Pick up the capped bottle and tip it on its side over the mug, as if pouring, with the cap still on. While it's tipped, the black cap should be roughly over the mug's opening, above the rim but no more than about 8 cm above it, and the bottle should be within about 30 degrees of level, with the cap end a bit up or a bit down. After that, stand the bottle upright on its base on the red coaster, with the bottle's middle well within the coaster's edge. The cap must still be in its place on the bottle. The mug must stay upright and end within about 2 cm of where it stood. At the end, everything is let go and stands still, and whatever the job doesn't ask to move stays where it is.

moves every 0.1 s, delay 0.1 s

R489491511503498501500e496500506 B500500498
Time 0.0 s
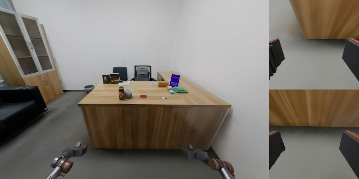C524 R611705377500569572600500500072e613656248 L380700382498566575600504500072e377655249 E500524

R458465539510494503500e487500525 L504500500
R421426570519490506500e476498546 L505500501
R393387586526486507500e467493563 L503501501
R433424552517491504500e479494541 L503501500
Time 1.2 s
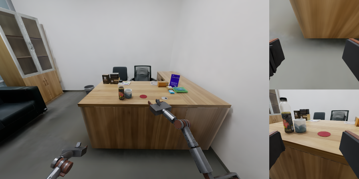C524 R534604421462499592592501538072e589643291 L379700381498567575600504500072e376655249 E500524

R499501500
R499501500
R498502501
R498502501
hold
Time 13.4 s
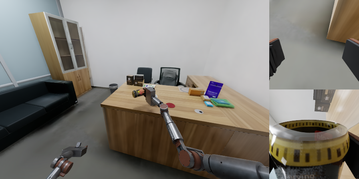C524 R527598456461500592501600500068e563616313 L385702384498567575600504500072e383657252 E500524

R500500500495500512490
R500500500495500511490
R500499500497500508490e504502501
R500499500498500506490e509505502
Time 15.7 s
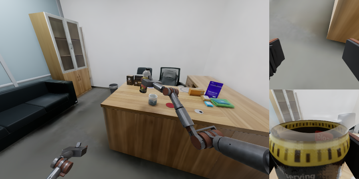C524 R526567455461501592591518539068e583607328 L385702384498567575600504500072e383657252 E500524

hold
R504498501501502500490e496501498
R515495505503505501490e491503496
R530493510504510502490e485505493
R546496514505515503490e479507489
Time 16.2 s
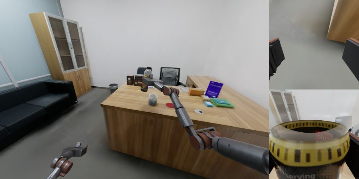C524 R533563458469496595593517531068e580608326 L385702384498567575600504500072e383657252 E500524

R559503514505518502490e475508486
R570519511503521500490e473509483
R576533506500522498490e472509482
R579547500497523496490e472508481
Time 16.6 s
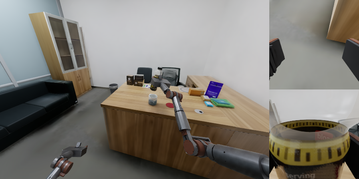C524 R563569463499490600599515502068e570611320 L385702384498567575600504500072e383657252 E500524

R575557493495522495490e475507481
R564562487493519494490e478506482
R552559484492515494490e482504485
R537547485493511494490e486503488
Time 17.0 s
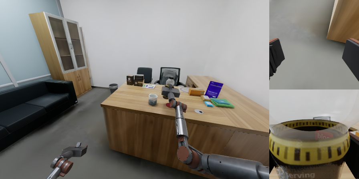C524 R592593458527498596596504473068e561613314 L385702384498567575600504500072e383657252 E500524

R521530490496507497490e492502493
R507512496e497501497
R501502499
hold
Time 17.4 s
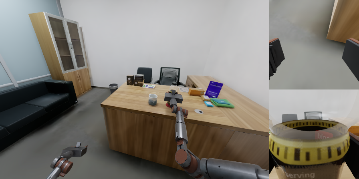C524 R597601456533500594594501467068e558614311 L385702384498567575600504500072e383657252 E500524

hold
hold
R500503500499499500507
R500506501
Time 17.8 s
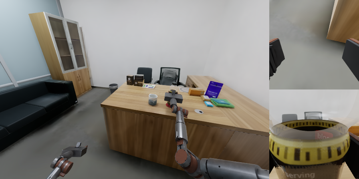C524 R597601456532501595595501468068e558614311 L385702384498567575600504500072e383657252 E500524

R500507501
R500506500
R500505500
R500506500
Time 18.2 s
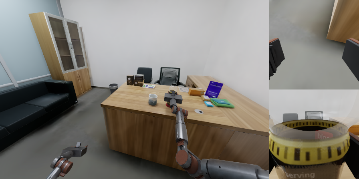C524 R596603456532501595595500468068e559615311 L385702384498567575600504500072e383657252 E500524

R500505500
R500504500
R500503500
R500504500
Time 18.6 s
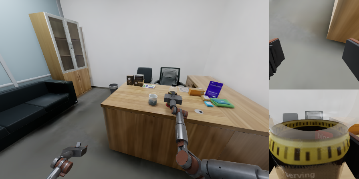C524 R597605456532501595595500468068e559616311 L385702384498567575600504500072e383657252 E500524

R500503500
R501503500
R500503500
R500503500
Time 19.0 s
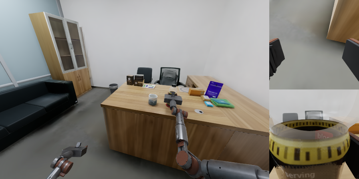C524 R597606456532501595595501468068e560616311 L385702384498567575600504500072e383657252 E500524

R500503500
R500503500
R500504500
R500503500
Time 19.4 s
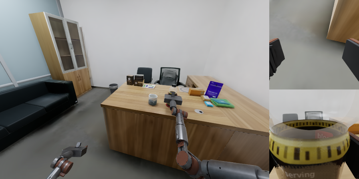C524 R597606456532500595595501468068e560616311 L385702384498567575600504500072e383657252 E500524

R500503500
R500504500
R500504500
R501503500
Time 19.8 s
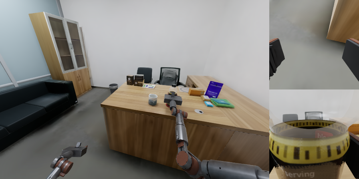C524 R597606456532499595595501468068e560616311 L385702384498567575600504500072e383657252 E500524

R500502500
R500502500
R500503500
R500503500
R500502500
hold
R501502500
R501503500
R500503500
R500502500
hold
R500502500
R500503500500500500514
R500503500
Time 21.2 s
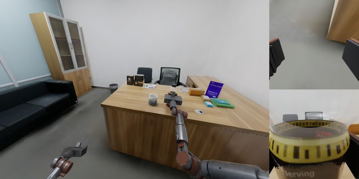C524 R597607456532499595595501468070e560616311 L385702384498567575600504500072e383657252 E500524

R500503500
hold
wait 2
R499500498
R498500496
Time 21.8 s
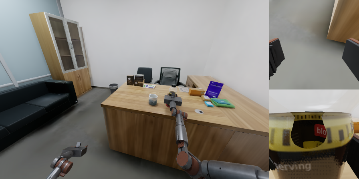C524 R597608456532500595595500468072e560617310 L385702384498567575600504500072e383657252 E500524

R496500492
R495499488
R495500487
R496500490
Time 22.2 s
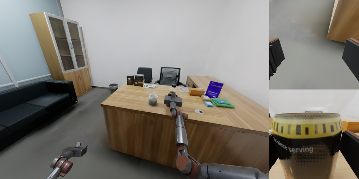C524 R596608452533500595595501467072e558619307 L385702384498567575600504500072e383657252 E500524

R496500490
R496499489
R496499489
R496499490
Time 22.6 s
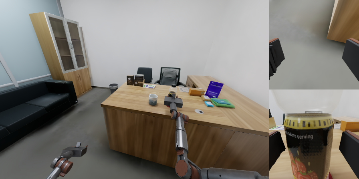C524 R594607447533500595595501467072e556621303 L385702384498567575600504500072e383657252 E500524

R496498491
R496498492
R497498492
R498498493e504508494
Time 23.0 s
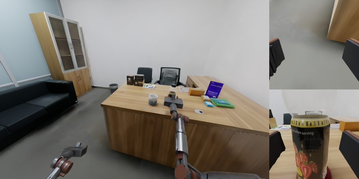C524 R593606443533500595595501467072e555623300 L385702384498567575600504500072e383657252 E500524

R497498494e505508496
R498498495
R498499496
R498496493
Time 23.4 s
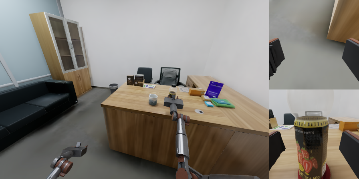C524 R592605441533500595595500467072e555625297 L385702384498567575600504500072e383657252 E500524

R497493490
R496492490e505509493
R496494493e509510496
R499497497
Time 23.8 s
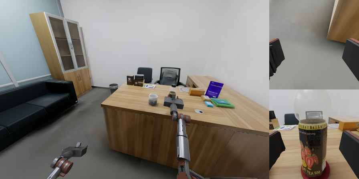C524 R590603438532500595595501468072e556627295 L385702384498567575600504500072e383657252 E500524

hold
hold
hold
hold
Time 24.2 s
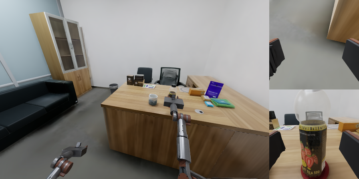C524 R590602437532500595595501468072e557628295 L385702384498567575600504500072e383657252 E500524

hold
hold
hold
hold
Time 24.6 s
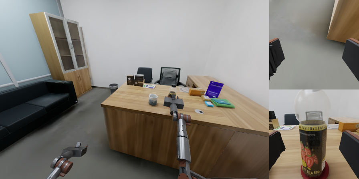C524 R590602437532500595595501468072e557628295 L385702384498567575600504500072e383657252 E500524

hold
hold
hold
hold
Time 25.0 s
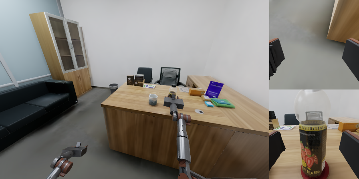C524 R590602437532500595595501468072e557628295 L385702384498567575600504500072e383657252 E500524

hold
hold
hold
hold
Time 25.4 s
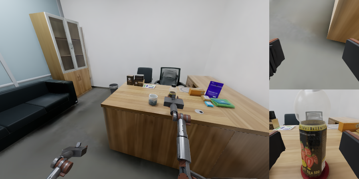C524 R590602437532500595595501468072e557628295 L385702384498567575600504500072e383657252 E500524

done
